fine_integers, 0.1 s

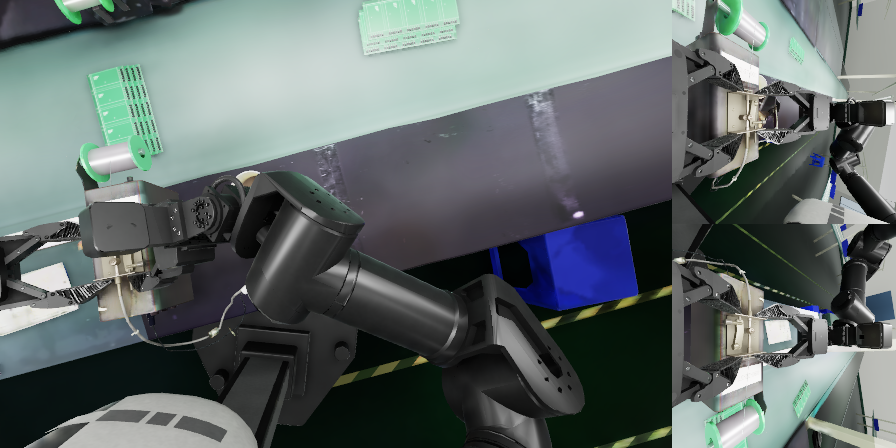R 242 128 211, -31 80 -51, 95 29 -11, 64. L 231 163 207, 21 -89 -39, -96 -27 10, 64. Camera 327 -180 707, -2 0 -100, 10 -100 -1
24194,12815,21052,-13474,-17092,-6341,6375,23129,16274,20721,17580,-12328,10587,6374

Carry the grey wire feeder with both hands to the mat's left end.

22755,14878,20818,-12674,-17513,-6845,2336,22350,17453,20113,17631,-12488,11461,2307
